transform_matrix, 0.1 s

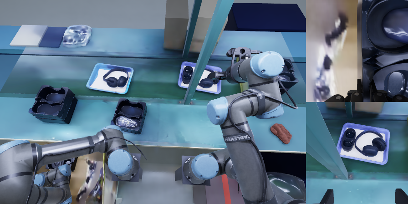R 372 -266 447, 51 2 -86, 2 -100 0, 88. L -98 700 -239, 0 3 -100, -6 100 3, 11. Camera -96 33 1068, 46 3 -89, 5 -100 -1
right matrix: 0.862 0.023 0.506 0.372 0.018 -1.000 0.016 -0.266 0.507 -0.004 -0.862 0.447; gripper: 0.088
left matrix: -0.998 -0.059 -0.005 -0.098 -0.059 0.998 0.034 0.700 0.003 0.034 -0.999 -0.239; gripper: 0.011

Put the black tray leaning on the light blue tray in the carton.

left matrix: -0.998 -0.061 -0.006 -0.098 -0.061 0.998 0.036 0.699 0.004 0.036 -0.999 -0.243; gripper: 0.000
